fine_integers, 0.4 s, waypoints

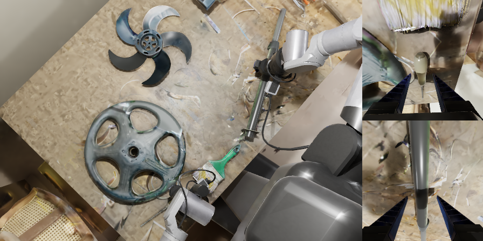R 179 -470 47, -2 6 -100, 96 29 0, 79. L 197 149 24, 5 14 -99, -94 34 0, 60. Camera 307 -32 1166, 5 -8 -100, -83 -56 0
17867,-47008,4670,-18456,-24856,-544,7898,19670,14869,2368,-17372,24725,1310,5984

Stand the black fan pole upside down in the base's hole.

17642,-46925,1942,-18483,-24889,-515,3844,20051,14524,7101,-19305,23951,-952,6180
